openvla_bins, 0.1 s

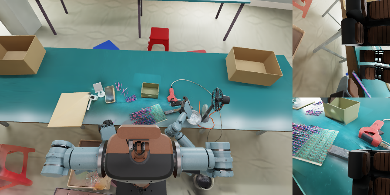R 238 59 1264, -76 4 64, -64 6 -76, 144, tips -79 -43 124, -125 -203 92, -100 -217 86, -14 -82 62, 5 -92 53. L -311 234 1285, -44 12 89, -47 -87 -12, 20, tips -73 82 101, -70 109 105, -48 122 106, -12 82 62, 8 92 54. Camera 1219, 2 -53 -85

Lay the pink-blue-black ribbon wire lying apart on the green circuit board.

128 128 128 128 128 128 254 128 128 128 128 128 128 128 128 128 128 128 128 128 128 128 128 128 129 128 128 128 40 128 128 128 128 128 128 128 128 128 128 128 128 128 128 128
